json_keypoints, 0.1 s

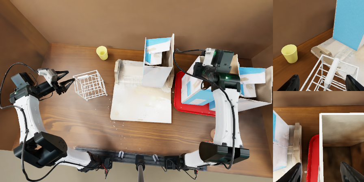R 478 -312 295, 63 -6 -78, -9 -100 0, 46. L 430 354 292, 65 -72 -26, -74 -67 0, 54. Camera 140 9 924, 32 0 -95, 0 -100 0
{"right": {"points": [402.7, -305.8, 388.0, 480.8, -279.6, 294.7, 474.7, -345.4, 294.5]}, "left": {"points": [351.8, 440.2, 323.6, 402.2, 329.5, 292.3, 457.1, 379.3, 292.1]}}

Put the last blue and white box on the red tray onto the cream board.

{"right": {"points": [400.7, -305.1, 386.8, 479.1, -280.5, 293.4, 472.3, -345.8, 293.5]}, "left": {"points": [351.7, 440.2, 323.7, 401.7, 329.1, 292.4, 457.3, 379.5, 292.1]}}
